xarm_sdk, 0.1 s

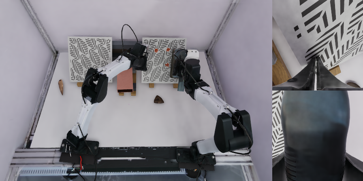R 436 -222 206, 94 2 -33, 2 -100 -1, 66. L 501 -17 91, 54 -40 -74, -27 -92 30, 0. Camera -173 -6 928, 51 4 -86, 8 -100 0
right.set_servo_cartesian([436.4, -222.2, 205.6, -178.5, -70.6, -0.5])
right.set_gripper_position(695)
left.set_servo_cartesian([500.9, -16.7, 90.6, 157.9, -37.0, -2.5])
left.set_gripper_position(0)

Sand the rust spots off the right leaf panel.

right.set_servo_cartesian([485.2, -209.4, 233.3, -161.5, -84.8, -14.2])
right.set_gripper_position(264)
left.set_servo_cartesian([498.7, -8.1, 67.4, 161.0, -34.1, -3.7])
